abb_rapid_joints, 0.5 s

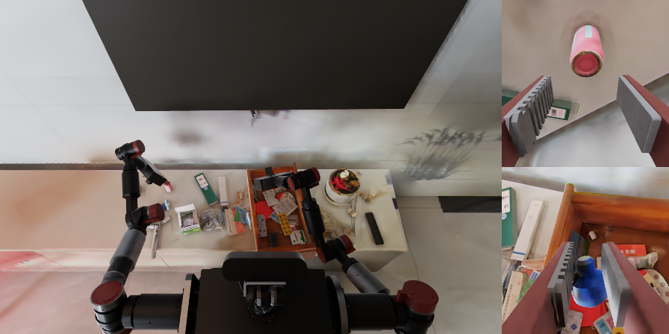R joints 149 -111 -101 -71 1 95 8, 538 -27 204, 54 28 -80, 31 -94 -12, 18. L joints -151 -86 74 -39 -7 92 -123, 611 450 96, 18 -28 -94, 73 68 -7, 45. Camera -102 19 1236, 57 1 -82, 0 -100 -1
T_ROB_R: MoveAbsJ [148.8,-111.4,-100.8,-70.9,0.9,95.0,7.7], vmax, fine, tool0;
T_ROB_R: g_MoveTo 17.8;
T_ROB_L: MoveAbsJ [-150.9,-85.9,74.3,-39.0,-6.6,92.3,-122.6], vmax, fine, tool0;
T_ROB_L: g_MoveTo 45.2;

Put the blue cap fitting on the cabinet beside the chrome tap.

T_ROB_R: MoveAbsJ [147.4,-113.3,-100.2,-77.2,0.8,98.3,24.2], vmax, fine, tool0;
T_ROB_R: g_MoveTo 2.8;
T_ROB_L: g_MoveTo 44.9;
